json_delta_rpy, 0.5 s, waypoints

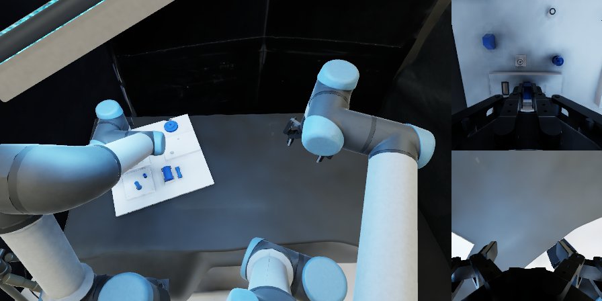R 335 -253 313, 1 1 -100, -66 -75 -1, 85. L 520 335 41, -3 0 -100, 28 -96 -1, 11. Camera -81 5 982, 54 -4 -84, -7 -100 0

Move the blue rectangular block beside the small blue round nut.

{"right": {"position": {"x": 0.0, "y": 0.0, "z": -0.1}}, "left": {"position": {"x": -0.1, "y": -2.0, "z": -2.0}, "rotation": {"roll": 0.6, "pitch": -1.5, "yaw": 0.0}, "grip": 0.00}}
